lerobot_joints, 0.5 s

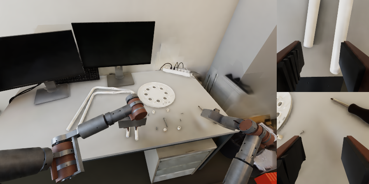R joints -88 105 135 -125 16 80 -9, 643 -423 133, 71 0 -71, -31 -90 -32, 38. L joints -126 -111 139 -66 -7 101 -75, 589 27 87, 15 3 -99, 16 -99 -1, 37. Torso joints 567. Base. Head 0 42. Camera 152 -2 761, 75 -1 -67, 0 -100 1
{"right_j1.pos": -88.0, "right_j2.pos": 104.8, "right_j3.pos": 135.3, "right_j4.pos": -125.1, "right_j5.pos": 15.5, "right_j6.pos": 79.8, "right_j7.pos": -8.6, "right_grip.pos": 53, "left_j1.pos": -126.2, "left_j2.pos": -111.3, "left_j3.pos": 139.4, "left_j4.pos": -65.8, "left_j5.pos": -7.5, "left_j6.pos": 100.7, "left_j7.pos": -74.6, "left_grip.pos": 52, "t1.pos": 566.6, "forward.pos": 0.0, "left.pos": 0.0, "turn_left.pos": 0.0, "pan.pos": 0.0, "tilt.pos": 41.9}

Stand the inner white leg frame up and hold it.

{"right_j1.pos": -88.0, "right_j2.pos": 104.8, "right_j3.pos": 135.3, "right_j4.pos": -125.1, "right_j5.pos": 15.5, "right_j6.pos": 79.8, "right_j7.pos": -8.6, "right_grip.pos": 52, "left_j1.pos": -126.2, "left_j2.pos": -111.3, "left_j3.pos": 139.4, "left_j4.pos": -65.8, "left_j5.pos": -7.5, "left_j6.pos": 100.7, "left_j7.pos": -74.6, "left_grip.pos": 52, "t1.pos": 566.6, "forward.pos": 23.1, "left.pos": 8.3, "turn_left.pos": -0.7, "pan.pos": 0.0, "tilt.pos": 41.8}
